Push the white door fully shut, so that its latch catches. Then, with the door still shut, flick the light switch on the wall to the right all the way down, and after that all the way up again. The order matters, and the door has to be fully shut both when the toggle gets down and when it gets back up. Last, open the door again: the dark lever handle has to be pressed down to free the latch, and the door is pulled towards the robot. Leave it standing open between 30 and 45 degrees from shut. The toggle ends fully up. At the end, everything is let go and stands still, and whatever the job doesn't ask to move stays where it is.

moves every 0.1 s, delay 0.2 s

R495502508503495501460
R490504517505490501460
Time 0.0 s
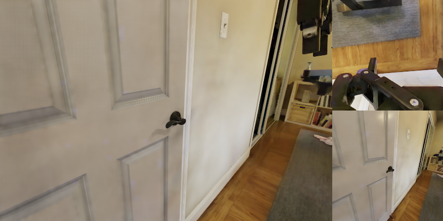C518 R569506330509598483424496435087e663425279

R482507531510481502460
R475510542514475502460
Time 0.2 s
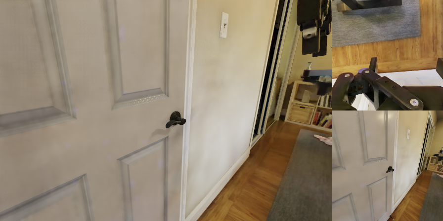C518 R568506331508598485426496433076e663425279

R469511549516470503460
R465510551516468502460
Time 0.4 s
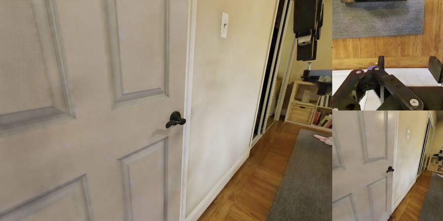C518 R566508336508599492433500425057e662425280

R464509552516468502460
R464508553516468502461
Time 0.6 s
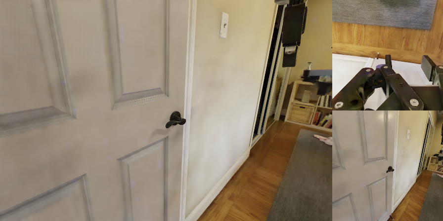C518 R562510343507600502446505416039e659425282

R464508553516468503470
R464507553517467503480
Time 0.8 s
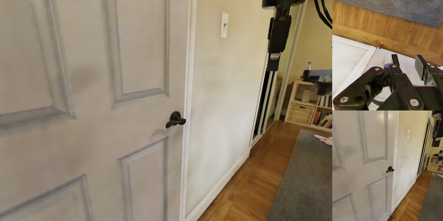C518 R558512351504599511459512410020e656425284

R465507554517467503489
R468508555517468502500
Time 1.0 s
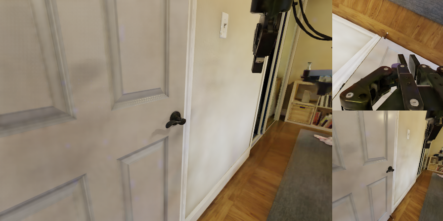C518 R553513358500598520474519405002e654425286

R470510556517468502500
R470511555517468502500
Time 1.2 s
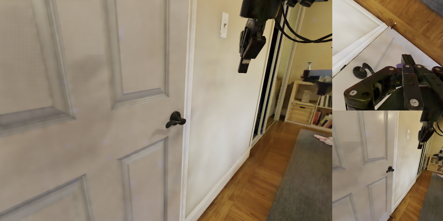C518 R547514365494596528489528404000e652426288

R471511555517468502500
R471511554517468502500
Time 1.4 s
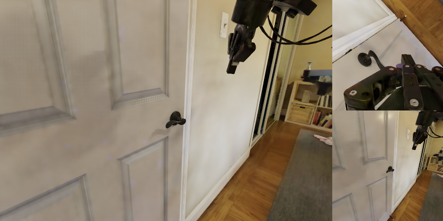C518 R543516373488593535504536407000e649427290

R470511553517468502500
R470511553517468503500
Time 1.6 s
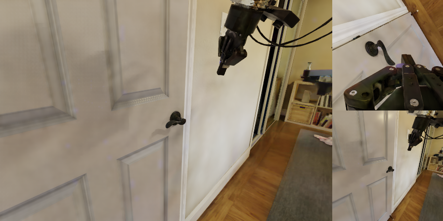C518 R539517381480589540517543412000e647427293

R467511555518468503500
R464511558519468503500
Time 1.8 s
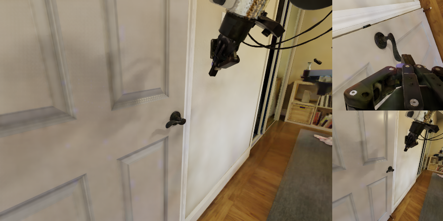C518 R534519388472586543530551419000e644429297

R457510562518472503500
R449509566517475504500
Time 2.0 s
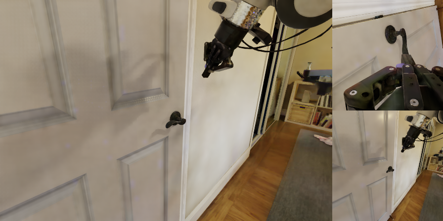C518 R531521395463581545541558430000e641431302

R449507558513483504500
R451505549509489505500
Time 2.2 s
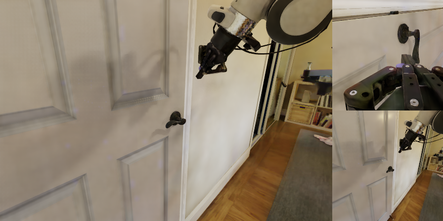C518 R526523403456577547549564441000e637434308

R458501537506494504500
R464497529504496503500
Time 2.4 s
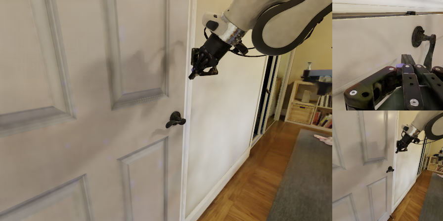C518 R521525411452574548552568448000e633438313

R469494525502498502500
R473494523
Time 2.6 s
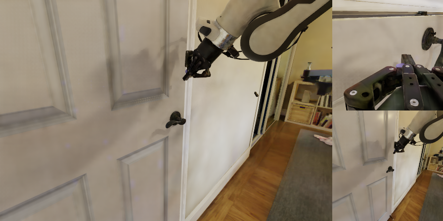C518 R516526414450572548552569450000e630441317

R476495522
R479497521
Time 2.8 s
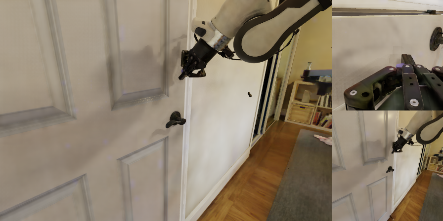C518 R513525416449571548551570451000e628443319

R480498520
R482498519
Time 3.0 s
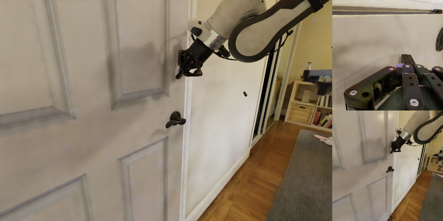C518 R510525418449571549551570451000e627445320

R482498519
R483498518
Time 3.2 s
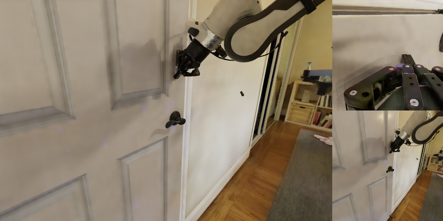C518 R509525420449571549551570451000e626447321

R485498516
R486498515
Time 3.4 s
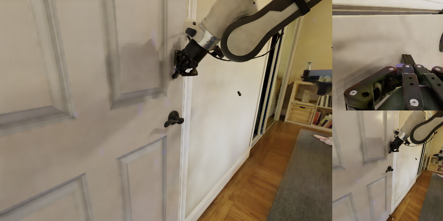C518 R507525422449571549551570451000e625448323

R488497513
R489497512
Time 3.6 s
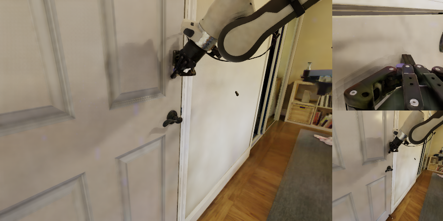C518 R506525423449571549551570451000e624449324

R491497510
R493498508
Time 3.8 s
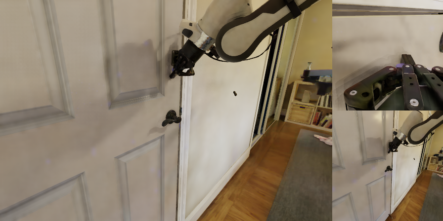C518 R505525424449571549551570451000e623450324

R494497507
R494497507
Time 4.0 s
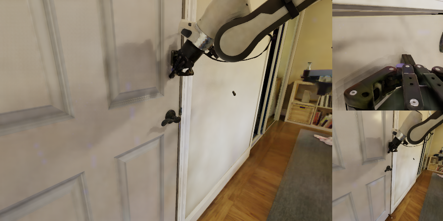C518 R505525424449571549551570451000e623451324

R494497507
R494497507
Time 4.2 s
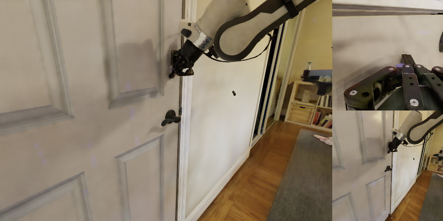C518 R505525424450572548552570450000e623451325

R494497507
R494497507
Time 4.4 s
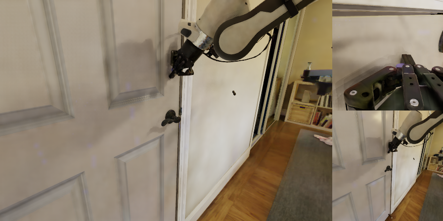C518 R505525424450572548552569450000e623451325

R494497507
R505491500502499502500
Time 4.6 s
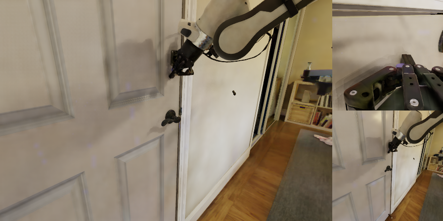C518 R505525424450572548552569450000e623451325

R517486493503500503500
R537475484504500505500
R557466474506501506500
R575460478506502505500
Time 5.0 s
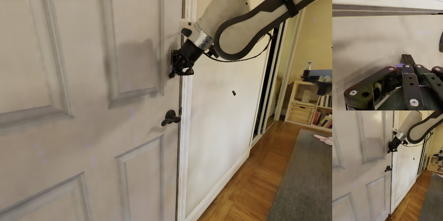C518 R505523424448570549550572452000e625449324

R586457484506503506500
R585457502506504506500
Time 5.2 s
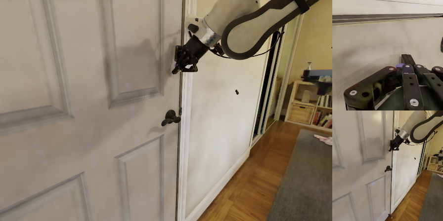C518 R512517423445566551548575455000e629444321

R580460517507503507500
R570464529507502507500
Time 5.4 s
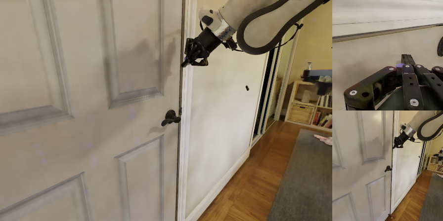C518 R523510424444562555544579456000e636439318

R562466536507502507500
R556468541508502508540
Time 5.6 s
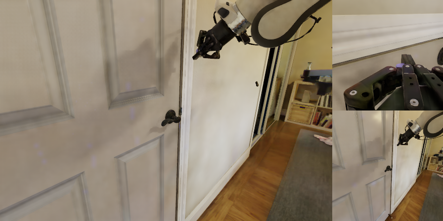C518 R534503430442558558539582458000e643436317

R552468543508502508540
R547469544509501509540
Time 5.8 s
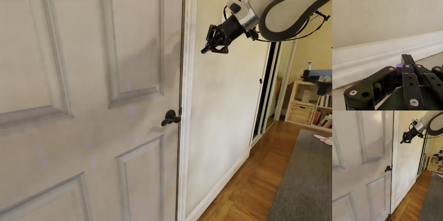C518 R543497438441553561535585461002e649435319

R543470545509500509540
R540468548511500510540
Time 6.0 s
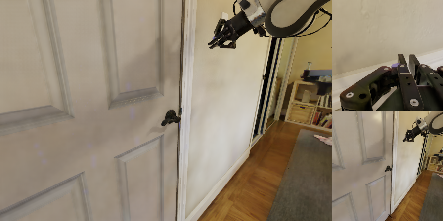C518 R554490447441547566530588464024e657436322

R538467551511500510540
R536467552512500511540
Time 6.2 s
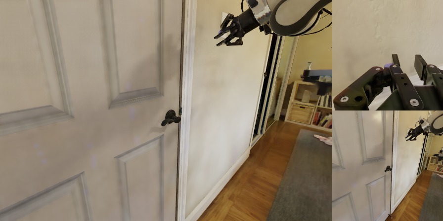C518 R560486453440542568527591467037e661437325

R534467551513500511532
R533466551514500511523
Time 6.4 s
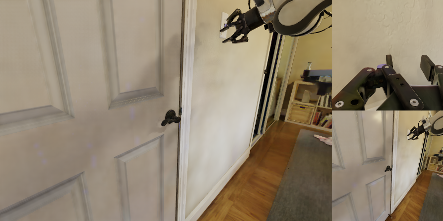C518 R568480461440535572521594472054e666440329

R533467551514500511515
R528468555514500510506
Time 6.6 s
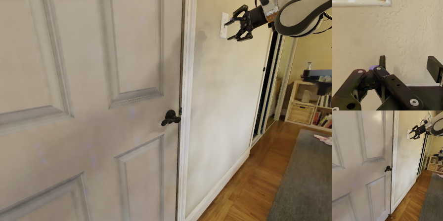C518 R576474470440527575516596478072e670444333

R524469559515499510500
R508477557513499509500
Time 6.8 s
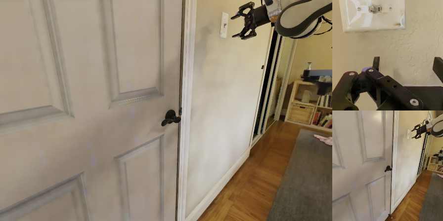C518 R583469478440519578511598484078e674449338

R495486555511499508500
R480497545507498505500
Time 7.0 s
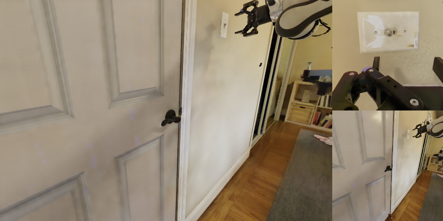C518 R589464487440511579507599491078e677455344

R468502534505497503500
R465503523503497501500
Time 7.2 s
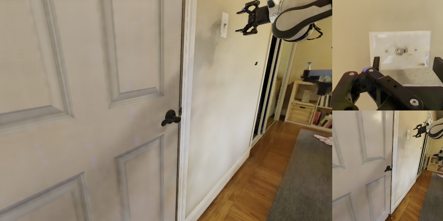C518 R591462495441506580503600494078e677463350

R466503515502497500500
R472501507
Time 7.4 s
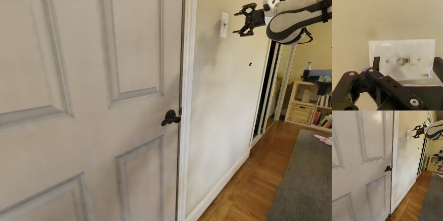C518 R588464500440504580501600496078e674471354

R475499501502498499500
R478498497502498498500
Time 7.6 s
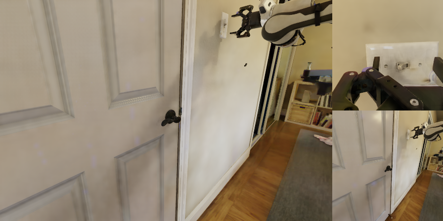C518 R587464502440504580500600496078e673473356

R478498494502498498500
R477499493501497497500
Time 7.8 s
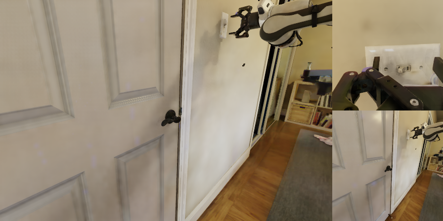C518 R587464503441503580499600496078e672475356

R477500492501497497500
R480500493501498498500
